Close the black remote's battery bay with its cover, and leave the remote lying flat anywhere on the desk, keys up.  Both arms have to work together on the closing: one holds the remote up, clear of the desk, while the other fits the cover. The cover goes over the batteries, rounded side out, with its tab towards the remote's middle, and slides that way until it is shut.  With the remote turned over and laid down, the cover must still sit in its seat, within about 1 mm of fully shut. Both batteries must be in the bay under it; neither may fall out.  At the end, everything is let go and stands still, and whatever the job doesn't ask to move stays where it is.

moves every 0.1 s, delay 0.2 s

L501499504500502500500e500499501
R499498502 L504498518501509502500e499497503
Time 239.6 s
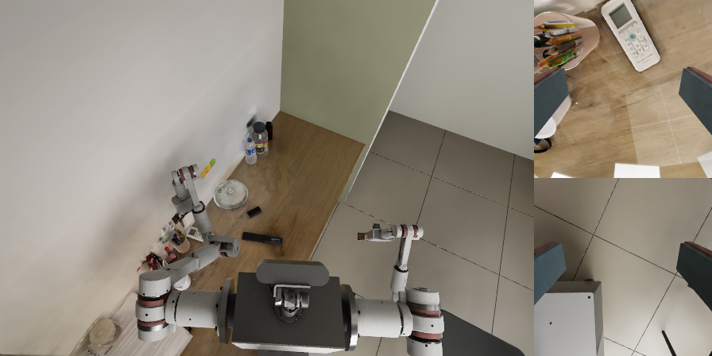C557 R615824378500596528600501495078e628812301 L413793385497600493577507564079e442786354

R499498502 L510496535502518504500e499494506
L519495548502526505500e499491509
L530495557501533506500e499488512
L543497562501537506500e500485514
L555502560499539506500e500483515
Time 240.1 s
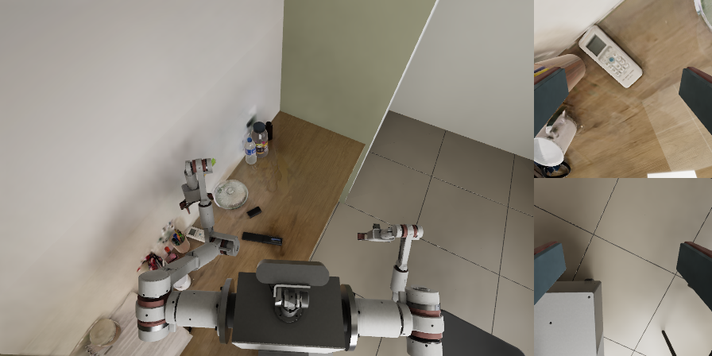C557 R615824378500596528600501495078e628812301 L421792401490599498593510536079e442783357

L565509554497541506500e500481516
L571517543494540505500e500480516
L570525529492538505500e501479516
L564533516490535504500e501479515
L554540504488529504500e502478514
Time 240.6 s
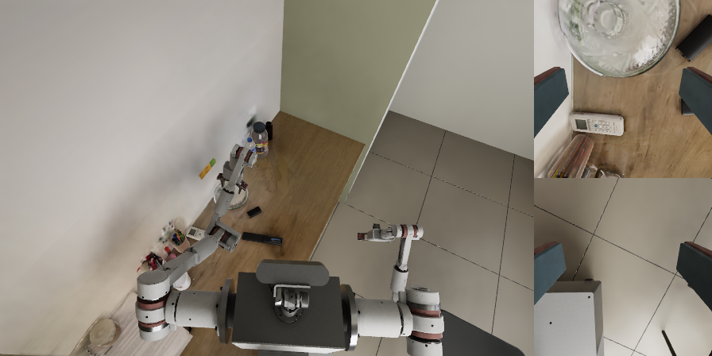C557 R615824378500596528600501495078e628812301 L457798428483598503590517460079e443773365

L540542496487523504500e502479513
L527542490487519504500e502480511
L515539488489514504500e502482510
L506534489490509503500e502484508
L500526492492505503500e502486506
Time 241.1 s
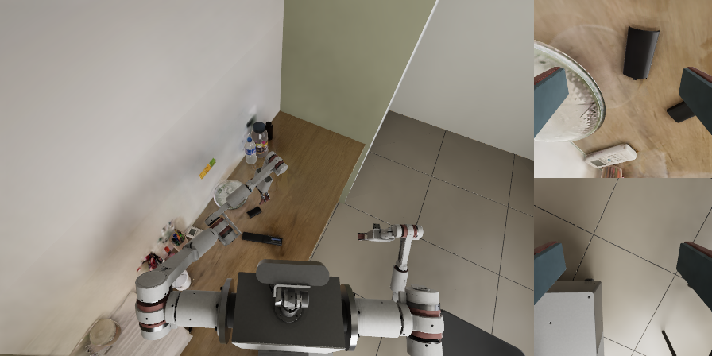C557 R615824378500596528600501495078e628812301 L482819426476597490560507420079e445763372

L497518495495503502500e501490504
L496510497497502501500e499496502
L497504500e500498501
L498501501
hold
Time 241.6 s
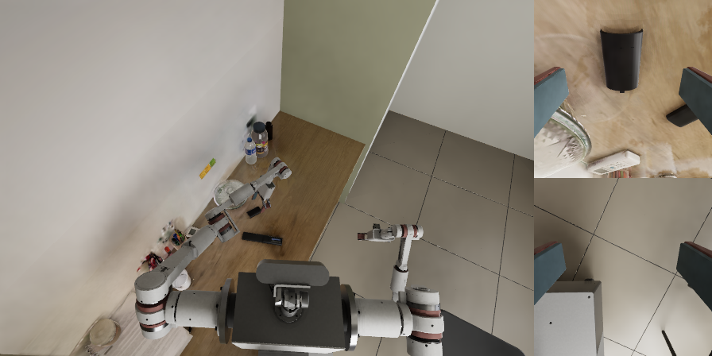C557 R615824378500596528600501495078e628812301 L482830423472594482553499415079e445758374

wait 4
R493501503500498501500e498500502
R472504511500492503500e490500510
R445506520499484504500e480499520
R419506525499476506500e471497530
R397504527500470507500e465494536
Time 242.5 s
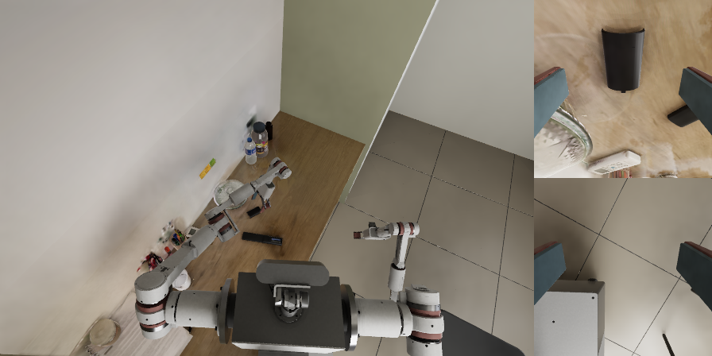C557 R607825382495596527600504503078e625811305 L482830423472594482553499415079e445757374

R381501521500467506500e459489541
R372498513500464505500e454484544
R371496503502462503500e452479544
R376496492503463500500e453475541
R388498484503465498500e454471539
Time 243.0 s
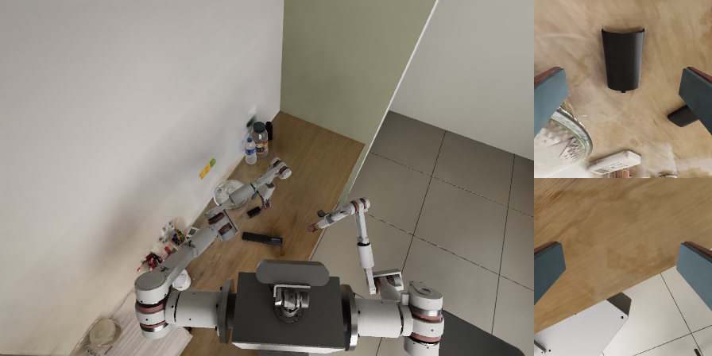C557 R547827395471594516578514561078e606806325 L482830423472594482553499415079e445757374

R404502480504468496500e456469534
R422506479505473494500e461469528
R440508482505477493500e465470523
R458508488504482493500e472474517
R472507492503488495500e480481512
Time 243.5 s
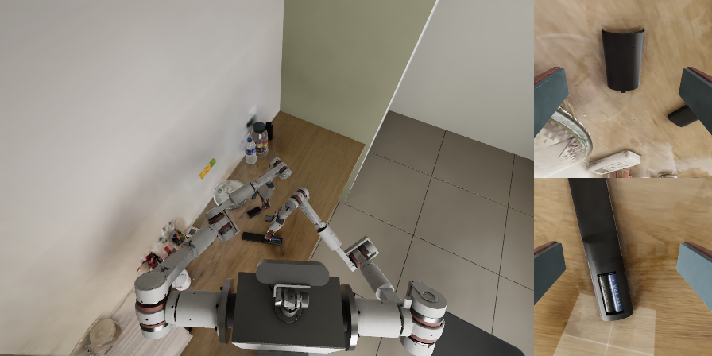C557 R494829388471596504530505595078e584792344 L482830423472594482553499415079e445757374

R485504496503493497500e489489506
R495501499501497499500e496496502
hold
hold
hold
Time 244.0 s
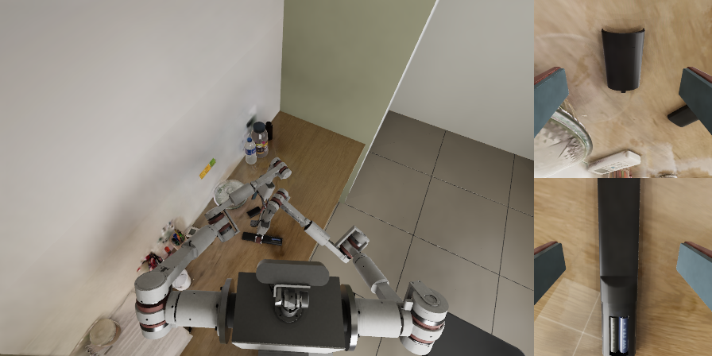C557 R484831385477597503514500599078e576784349 L482830423472594482553499415079e445757374

hold
R499503499500501500487 L500504499500499500488
R498507498500501500487 L499509498500499500488
R497507498500500500479 L499509498500500500479
R497506498500500499487 L498508498500500500487
R497508499500500500493 L498508499500500500493
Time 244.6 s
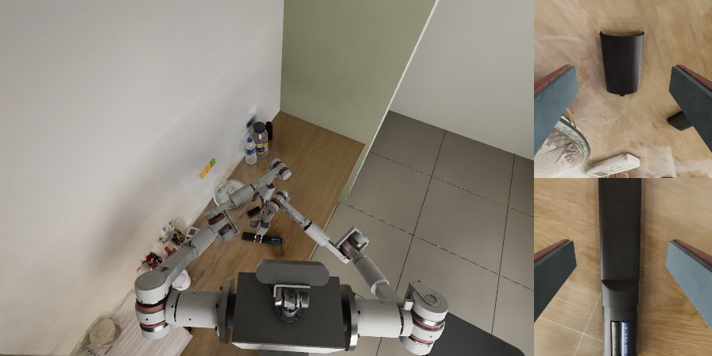C557 R483832385476597503515500599064e576785348 L482832422472594482553499415065e445758374

R497510500 L497509500
R498510500 L497509499
R498510500 L497510498
R498508499 L497509498
R498507499 L498506498
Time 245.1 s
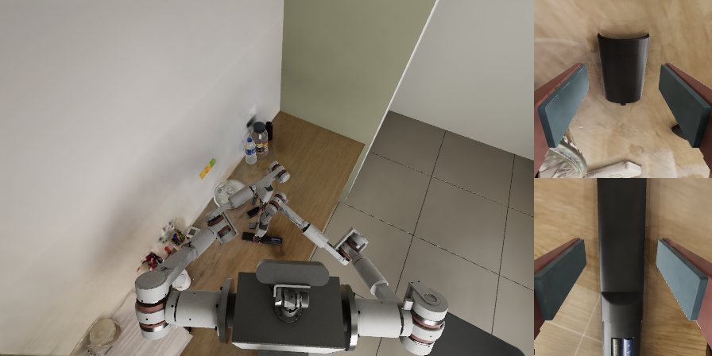C557 R481837385476597503515500599054e575786347 L481837422472594482553499415054e444761373

R498506499 L499505499
R499505499 L499505499
R499503500 L498504499
R500502500 L498503500
R500501500500500500460 L500501500500500500460
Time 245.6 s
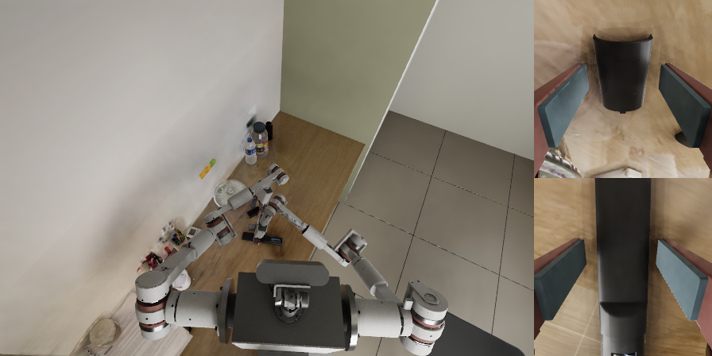C557 R480840385476597503515500599054e575787346 L480840421472594481553499415054e443763372

R500501500500500500460 L500500500500500500460
R500500500500500500460 L500500500500500500460
R500500500500500500461 L500500500500500500462
R500501500500500500461 L500500500500500500462
R500500500500500500461 L500500500500500500462
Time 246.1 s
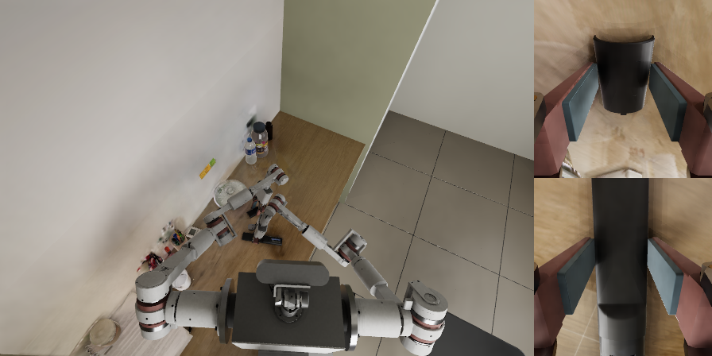C557 R480840385476597503515500599039e575787346 L479840421472594482553499415040e443763372

R500494500 L500494500
R499490501 L500488500
R499491501 L501489501
R500493501 L500489501
R500495500 L500487500
R499495500 L500487500
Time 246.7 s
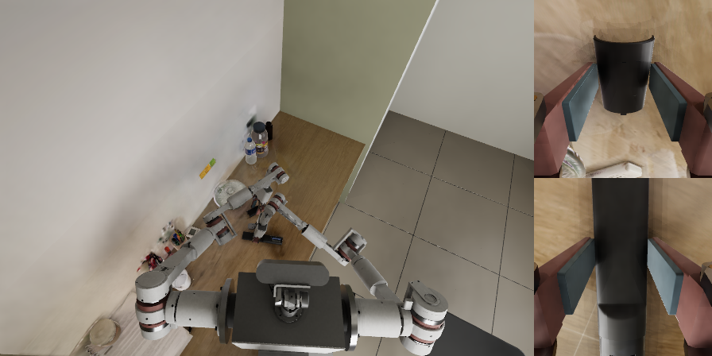C557 R481838385477597503515500599039e574786347 L479837421472594481553499415040e443762373

R499495500 L500487500
R500495501 L500486501
R500496501 L500491501
R499497500 L501491500
R499496500 L500488500
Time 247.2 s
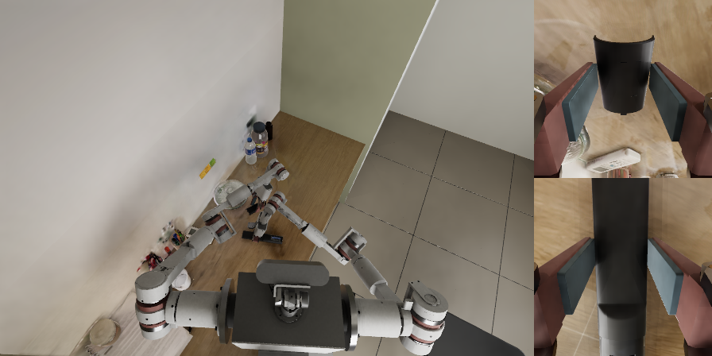C557 R481836385477597504515500599039e574785347 L479830421472594482553499415040e442760374

R500496500 L500486501
R500496500 L500486501
R500496500 L500487500
R500496500 L500488500
R499497500 L500490500
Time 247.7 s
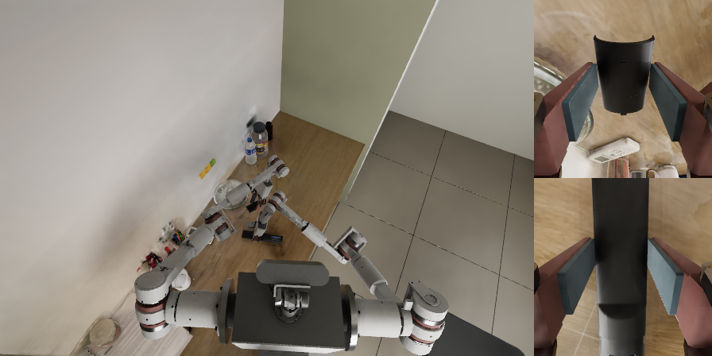C557 R481834385477597504515500599039e574784348 L479823421472594481553499415040e442758375

L500494500
R500498500 L500494501e496494503
R500497500 L501493500e496493504
R500498500 L499492501
R500498501 L500493500
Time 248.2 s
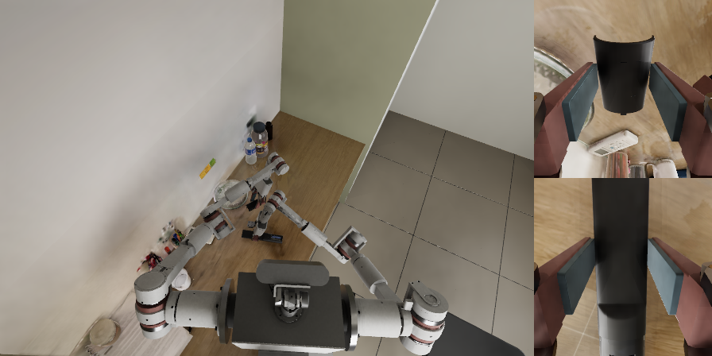C557 R481833385477597504515500599039e574784348 L479819421472594481553499415040e441756376

R500498501 L500494500
R500498500 L500494500
R499498500 L500495500
R500498500 L500495501
L500496500
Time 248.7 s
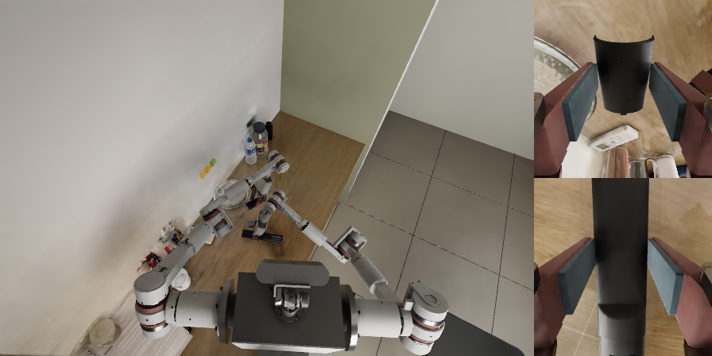C557 R481832385477597504515500599039e574784348 L479816421472594482553499415040e440754377

R500499501 L500496500
R500499500 L500496500
R500499500 L500497500
R500499500 L500497500
L500497500
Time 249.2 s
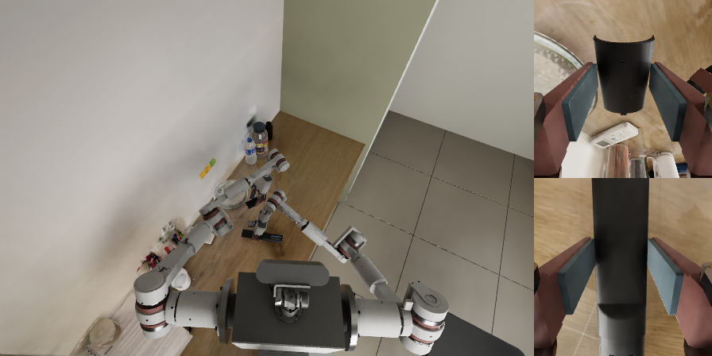C557 R480831385477597504515500599039e574783348 L479813421472594482553499415040e440753377

R500499500 L500498500
L500498500
R499499500 L500498500
R500499500 L500497500
R500499500 L500497500
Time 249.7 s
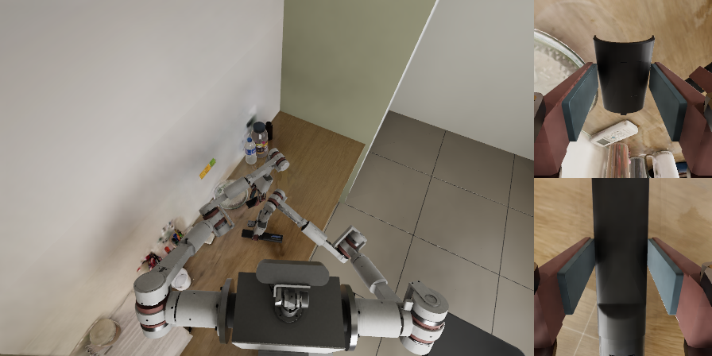C557 R480831385477597504515500599039e574783349 L479812421472594482553499415040e440753377

R500499500 L500498501
L501498500
L500497500
R500499500 L500498500
hold
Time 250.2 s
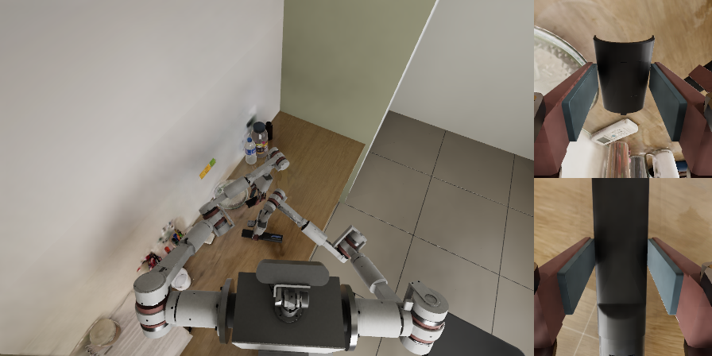C557 R480831385477597504515500599039e573783349 L479811421472594482553499415040e440752378

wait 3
R501500501500501500490e500500500
R505499504499505499490e501500500
R512498507498510498490e502501500
R517498510497515498490e504502500
R522498513497519498490e505503499
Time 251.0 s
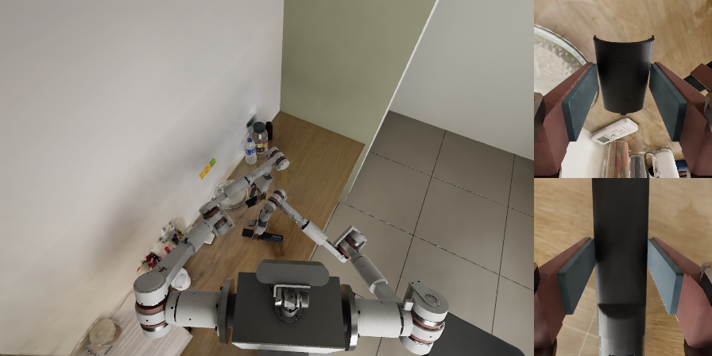C557 R482830385478597503520501598039e574783349 L479811421472594482553499415040e440752378

R527497515497522497490e505504499
R531497516496526496490e505503499
R535496516496529496490e506503500
R539496516496531496490e508504499
R542496515495533496490e508504499
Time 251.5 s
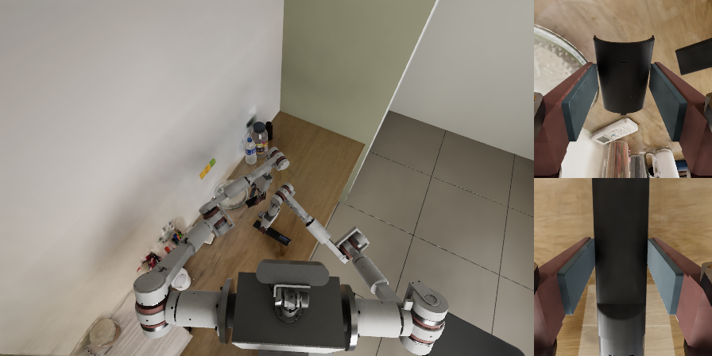C557 R496828392485599505559505580039e575784348 L479811421472594482553499415040e440752378

R543496513495535496490e508504499
R544496512496536495490e508504499
R545496510497535495490e508504499
R544496507497534495490e509504499
R543497504496534495490e508504499
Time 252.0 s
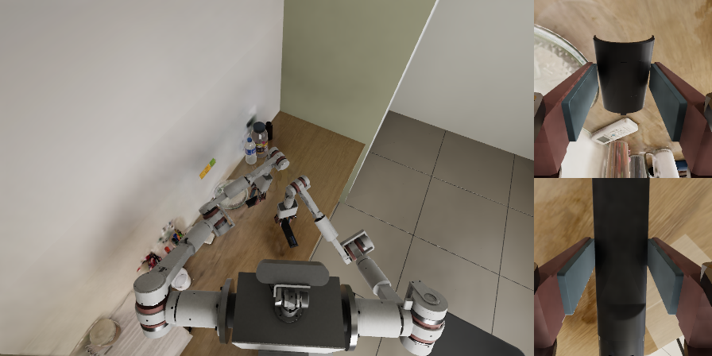C557 R519825399497600502597502525039e580786348 L479811421472594482553499415040e440752378

R540497502497532495490e507504499
R536497500497529495490e507503499
R532497499498526496490e507503499
R528497498498523496490e506503498
R523498498498518497490e504502499
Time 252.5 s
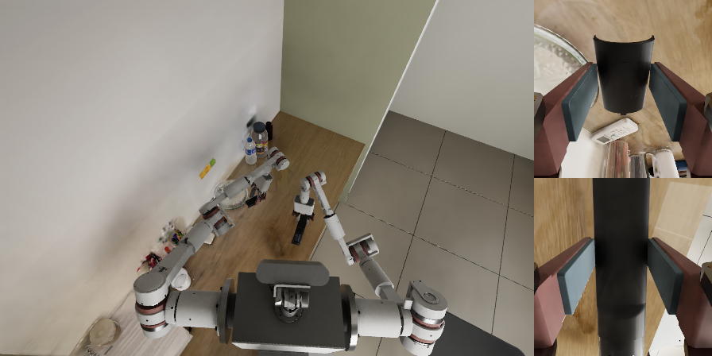C557 R541823399507600495593492465039e583788347 L479811421472594482553499415040e440752378

R515499498499513498490e504502499
R509500499499508499490e502501499
R504500500e501501500
hold
hold
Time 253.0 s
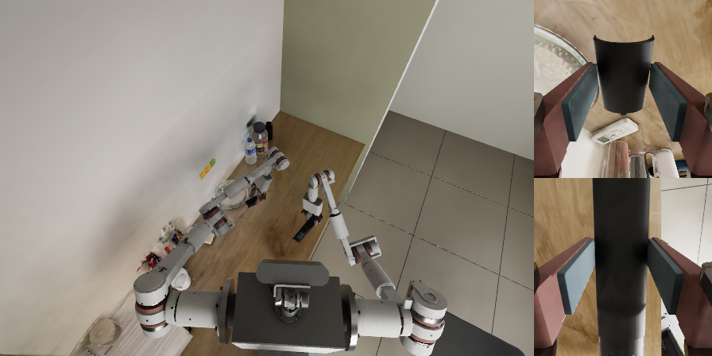C557 R550822398509599490580487442039e585789347 L479811421472594482553499415040e440752378

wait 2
Le499501500
L502500499500503499490e500502499
L505501498499507498490e500503499
L508502497499510497490e502503499
L510502496498513497490e502505498
L512503495498515496490e503505497
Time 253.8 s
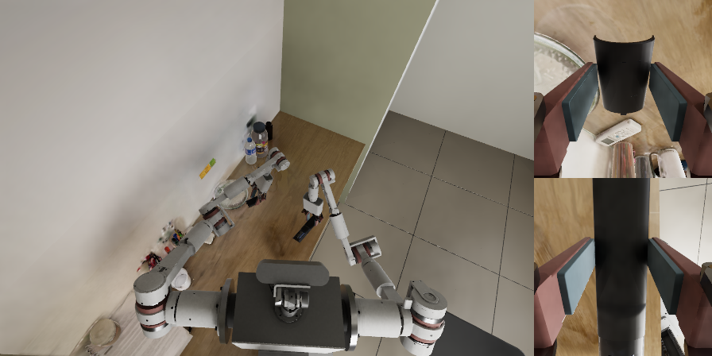C557 R550822398509599490580487441039e585789347 L481810421473595483547498412040e440753377

L515504494498518495490e502507497
L516504493497521495490e504507496
L517503492497522495490e504508496
L520503490497524494490e504509495
L521504489497526494490e504510495
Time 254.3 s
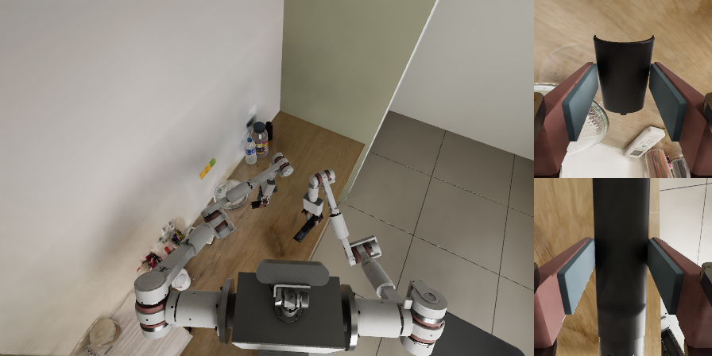C557 R550822398509599490580487441039e585789347 L488812417475596487513490401040e442756376

L522503488497527494490e504510495
L523502486497528493490e503511494
L523502485498530493490e503512494
L523502484498531493490e504511493
L524502483498531493490e505511493
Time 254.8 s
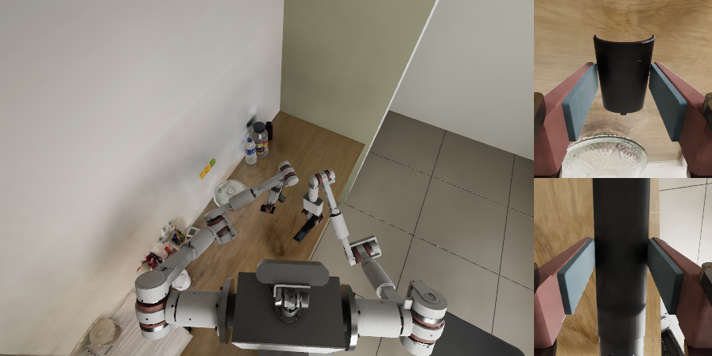C557 R550822398509599490580487441039e585789347 L499813411482598493460486410040e444761373

L524501483499531494490e505510493
L524499482499531494490e505510493
L523499481499531493490e505510493
L523499480500530493490e504511493
L522497480500529494490e505509493
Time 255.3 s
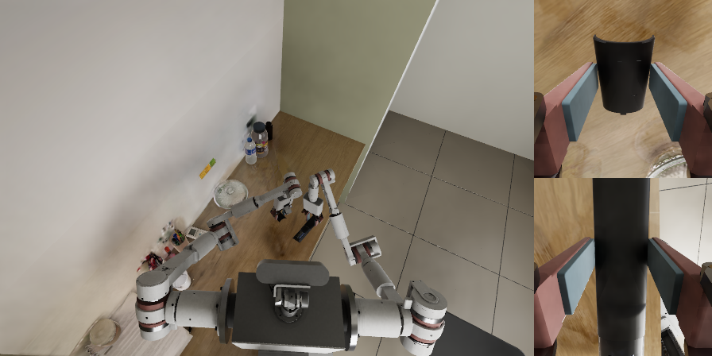C557 R550822398509599490580487441039e585789347 L512813401492600497413492451040e446767369

L521497480501529494490e505509493
L520496481501528494490e504509493
L518496481501526495490e505508493
L517496481502524495490e504508493
L515496482502523495490e503508494
